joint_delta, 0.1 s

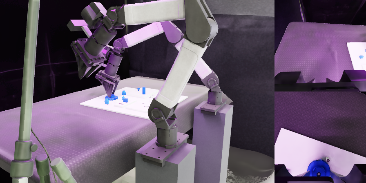R joints 20 131 107 -44 0 0, 464 -84 33, 36 13 -92, 33 -94 0, 51. L joints 5 65 60 -36 4 3, 311 266 199, 75 -1 -67, 0 -100 1, 28. Camera -328 951 382, 51 -82 -25, -85 -53 0

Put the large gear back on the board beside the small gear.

R499503507493496500468 L500500500500500500499
